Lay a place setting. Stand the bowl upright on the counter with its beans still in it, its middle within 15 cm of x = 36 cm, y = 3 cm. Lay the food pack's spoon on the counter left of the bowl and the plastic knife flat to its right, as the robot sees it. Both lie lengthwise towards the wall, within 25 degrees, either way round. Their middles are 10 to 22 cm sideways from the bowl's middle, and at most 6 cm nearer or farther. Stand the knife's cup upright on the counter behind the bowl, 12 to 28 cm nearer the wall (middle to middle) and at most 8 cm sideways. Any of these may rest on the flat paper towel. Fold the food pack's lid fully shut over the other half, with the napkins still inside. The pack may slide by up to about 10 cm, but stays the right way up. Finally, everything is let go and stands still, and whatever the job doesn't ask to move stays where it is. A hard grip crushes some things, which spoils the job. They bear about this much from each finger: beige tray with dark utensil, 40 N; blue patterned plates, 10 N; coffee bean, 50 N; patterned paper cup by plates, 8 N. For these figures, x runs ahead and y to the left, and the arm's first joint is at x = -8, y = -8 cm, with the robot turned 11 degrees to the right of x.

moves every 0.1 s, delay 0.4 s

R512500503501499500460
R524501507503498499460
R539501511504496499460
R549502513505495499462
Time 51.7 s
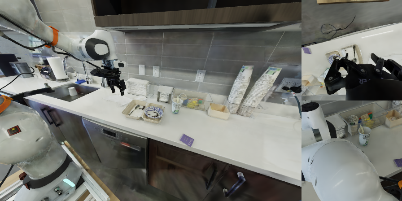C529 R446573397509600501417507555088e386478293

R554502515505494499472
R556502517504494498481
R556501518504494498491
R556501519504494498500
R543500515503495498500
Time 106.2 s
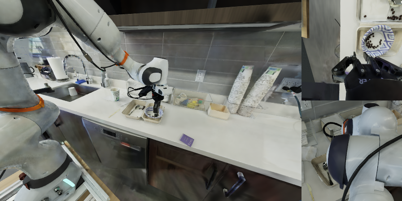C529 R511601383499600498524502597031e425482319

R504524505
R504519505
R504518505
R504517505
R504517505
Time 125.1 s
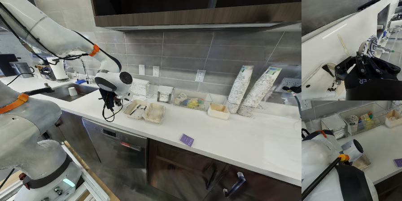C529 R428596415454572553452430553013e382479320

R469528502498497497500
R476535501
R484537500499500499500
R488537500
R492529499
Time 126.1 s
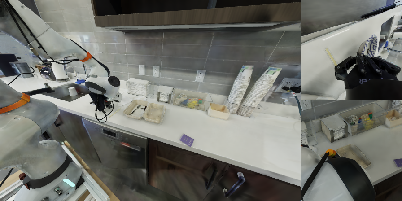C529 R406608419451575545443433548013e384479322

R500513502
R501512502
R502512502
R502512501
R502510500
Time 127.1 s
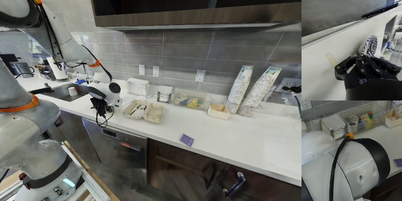C529 R405617420450574545444433548013e401479325

R502503498
R501502498
R501502498
R500502498
R499502498
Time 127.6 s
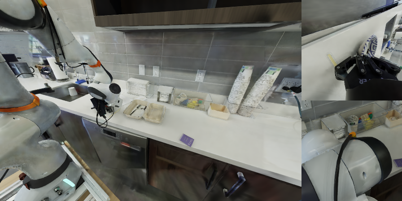C529 R405618420450574546444433548013e403479325

R499501498
hold
hold
hold
hold
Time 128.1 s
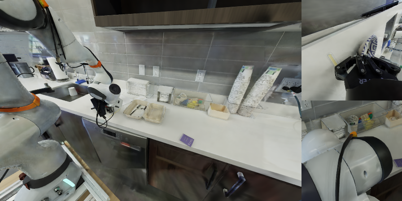C529 R405618420451574546445432549013e404479325

R504494496500499500513
R508488492500499500513
R514478486500499500510
R521471481
R533464480497497494500
R541460481493495489500
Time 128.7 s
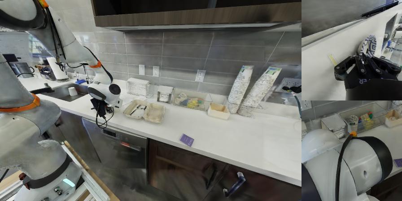C529 R405618420450574546445432549021e403479325

R549458488489492484500
R554457496486491481500
R554464501486490481500
R552471504486491483500
R542481502488493487500
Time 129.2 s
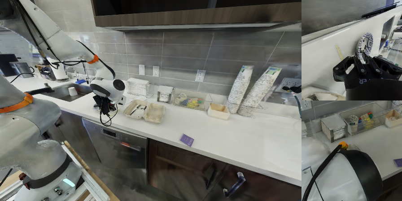C529 R415609416452575545441434546026e389479323

R541490503488493488500
R542497505488492488500
R538500506490493489500
R541501510491493489500
R543502511491493488500
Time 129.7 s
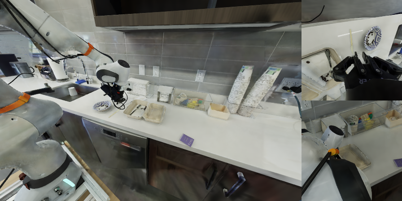C529 R434599416468590528422458546026e383480324

R540502512492494490500
R537501514494495491500
R532500514496496493500e577504482
R528499513497497495500
R523500511498498496500
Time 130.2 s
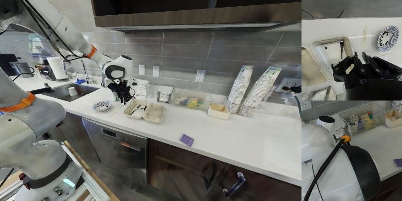C529 R449600416483598511411480541026e394479326

R520501509498499497500
R517501507498500497500
R515501505497500497500
R515501503497500496500
R516501502496500496500
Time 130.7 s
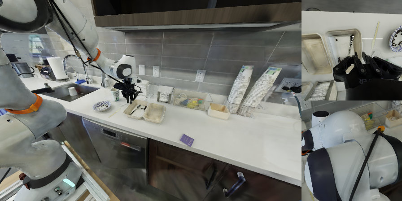C529 R459600419494600504406492535026e414480322

R516501500496500496500
R514500499496500496500
R511500498496501497500
R509500497496501498500
R508499497496502499500
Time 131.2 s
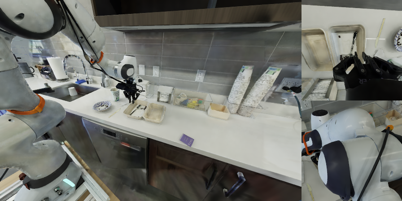C529 R463601421497600504405496532026e421482321

R508499497496502499500
R508499496497502499500
R506500498498502499500
R504500498
hold
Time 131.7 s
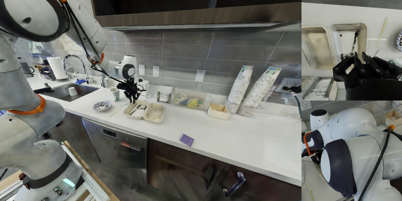C529 R464601422499600502405498531026e423482322

hold
hold
hold
R503501500500504500500
R507502500500508500500
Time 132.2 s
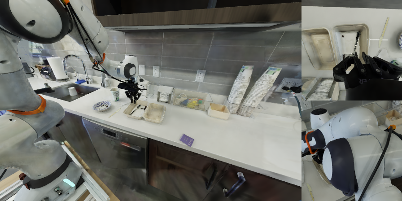C529 R466601421500600500406499533026e425483322

R512507500500513500500
R514512501500517500500
R510523501500513500500
R505529503501508501500
R501531505501504501500
R499524506502502501500
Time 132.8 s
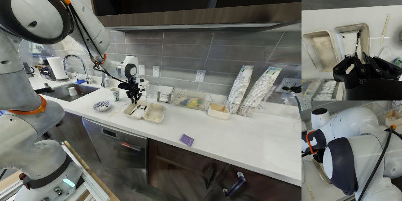C529 R468602420501600500409501541026e426483322

R499520507503501501500
R500516507503500500500
R501514506503500500500
R501513506
R500511505
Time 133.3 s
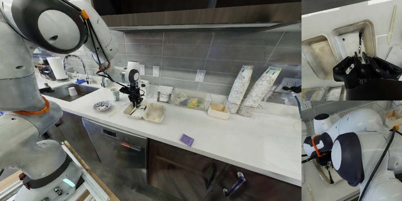C529 R470611419500600497413502549026e433487324

R500510505503500500500
R500510505503500500500
R500510505503500499500
R500508505503500499500
R500505505
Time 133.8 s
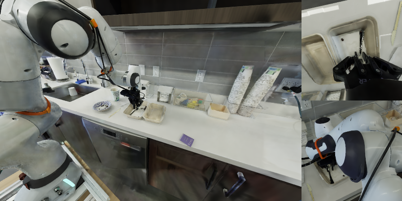C529 R470616420500600497413501550026e437489325

R499503505
R500501504
R500500504
R500500504
R500500503
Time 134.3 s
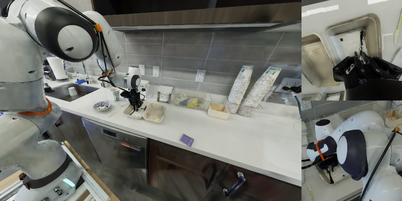C529 R470619420500600497413501550026e438490326

hold
R499501499
R499501498
hold
hold
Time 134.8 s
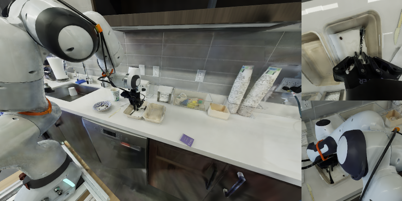C529 R471619421500600499413500550026e439490326

hold
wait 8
R500499499500500500474
R500499499500500500474
R499500499500500500478
R499500499500500500488
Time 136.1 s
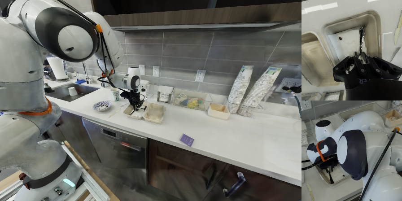C529 R470619421500600500413500550026e439490326

R499500500500500501493
R499500500500500501493
R499500500500500501493
hold
hold
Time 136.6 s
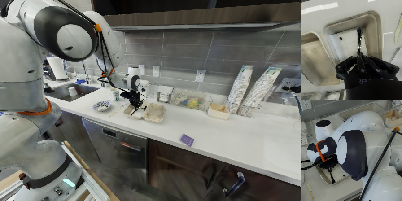C529 R471619421500600500413500550007e438490325

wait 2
R498489501
R498478501
R499461500
R501447498
R502444498
R502446498498499498493
R502463498498499498493
R501478497
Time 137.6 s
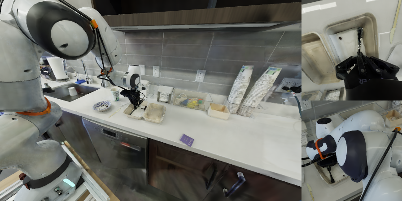C529 R470614422498600501414498550007e436488324

R501489497
R501494498
R501496499
R500496499
R500496500
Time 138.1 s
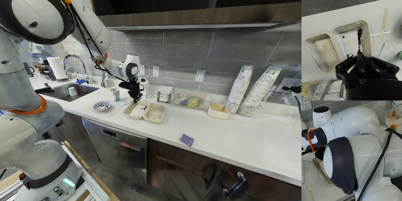C529 R470600421500600501413500550007e426483322

R500496502
R501496502
R501497502
hold
hold
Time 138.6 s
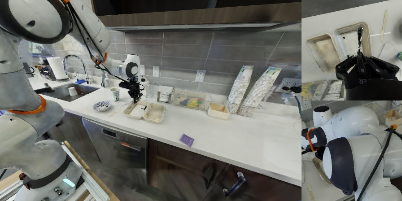C529 R470600421500600500413500550007e425483322

hold
hold
R487497501
R475493501500499500493
R463488501500498499493
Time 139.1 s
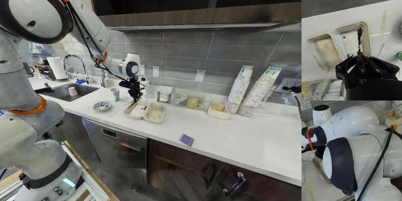C529 R470599421500600500413500550007e424483322

R457486498499497498493
R456486494498497496493
R472491490497498494493
R475492489497499493493
R475492490497499494493
R468490493498499495493
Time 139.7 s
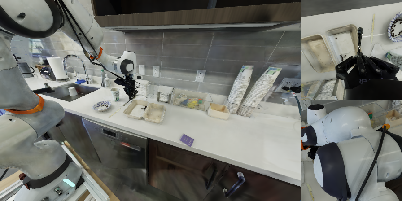C529 R458595425495600502412494547007e417481323

R475491494499499495493
R473491496499499495493
R471492497499499495493e458503494
R466492499500499496493
R475495498500500497493
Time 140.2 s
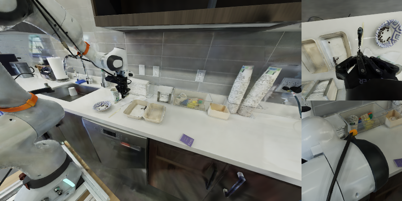C529 R444591424496600500411496545007e397479325

R473497500500500497493
R471499501
R465500504
R472500503500502498493
R470501505500502498493
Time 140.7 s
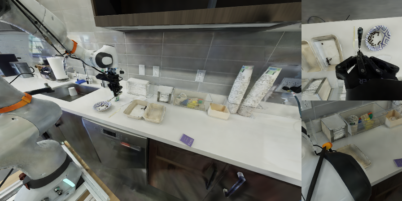C529 R429588426498600500409498541007e384480324

R468502506500502498493
R462503508500502498493
R470502507500503498493
R469500509501503498493e498500497
R467499511501502498493e500500498
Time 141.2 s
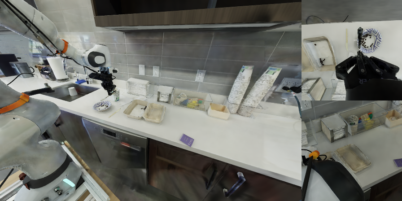C529 R416588428498600499408499539007e378481323

R462499514
R470499513
R468500514
R467499515
R463500517501501499493
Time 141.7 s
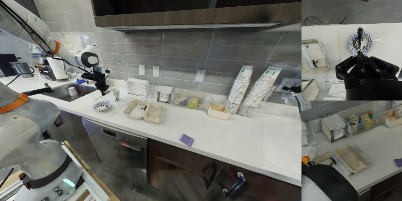C529 R402589430499600499408499538007e375481322

R472499515
R472502516
R471504517
R467506518
R467514519503501500493
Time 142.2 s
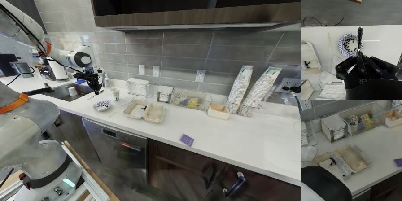C529 R387590433500600498407500537007e373482323

R468520519503501500493
R476521518503502500493
R484528517503503498493
R489534518504503497493
R495528517504502497493
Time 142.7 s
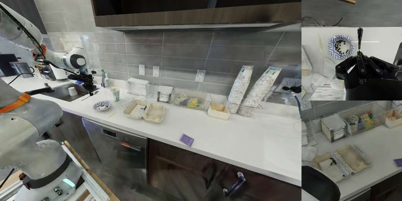C529 R373594436499600497406501535007e370484326

R499529516504501497493
R498529515504501497493
R495529515504500496493
R494525513504500495493
R493523513504499495493
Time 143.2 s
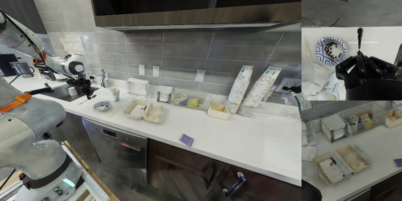C529 R366605438497600496407498537007e365488331

R500500500500500500493
R500500500
R499499503
R500499503
R501498504
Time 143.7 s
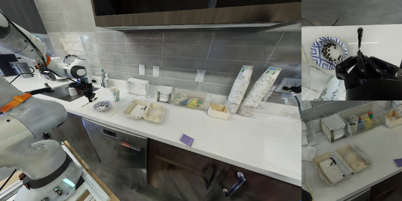C529 R367611437496600495408498538007e362490335

R501498504
R503502508504501502493
R504506512507501504493
R506510515510501505493
R509512516511501505493
R508509513509500504493
R507507510507500503493
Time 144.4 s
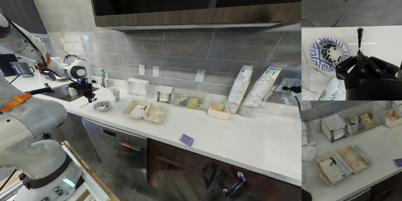C529 R366612437494600495407497538007e362491335

R504505509506500502493
R503505509505501502493
R503506508504501501493
R503507507504501501493
R504507507503501500493
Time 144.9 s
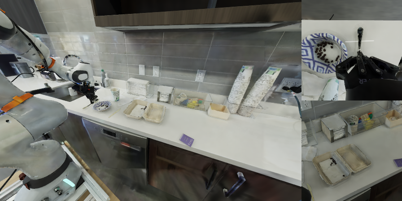C529 R368616440489599502408489537007e363491337

R504504506503501499493
R505502507503500499493
R504499507503500499493
R504499507503501499493
R504499507503501499493
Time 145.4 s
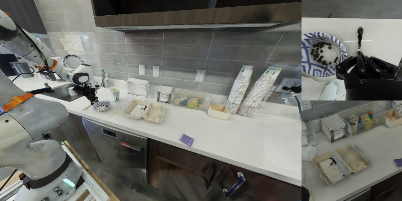C529 R367619440486599504408486537007e363492338

R504499507503501499493
R504499506
R503499504
R501499502
hold
